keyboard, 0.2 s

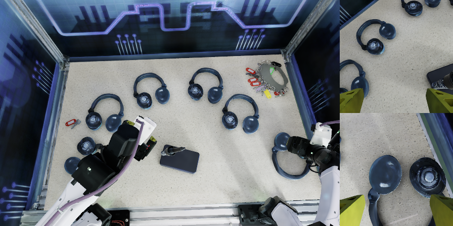R 488 799 214, 12 85 51, 96 4 -28, 68. L -104 682 228, 24 69 68, 81 25 -53, 68. Camera 917, -1 92 40, 100 1 0

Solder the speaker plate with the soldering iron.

R> a20 r9 s5 j1
